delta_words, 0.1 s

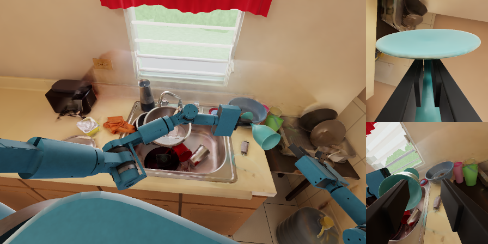R 437 512 386, -17 15 97, 88 46 8, 37. L 314 553 560, 98 17 11, 15 -97 20, 9. Base. Head 22 45. Camera 765, 2 70 71, 100 -3 0

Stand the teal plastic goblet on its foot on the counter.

R left 23 down 26 near 1 tipaway 6 ccw 1 tipleft 3 close 3 L up 1 away 4 tipnear 4 ccw 1 close 9 B500500499 E499500
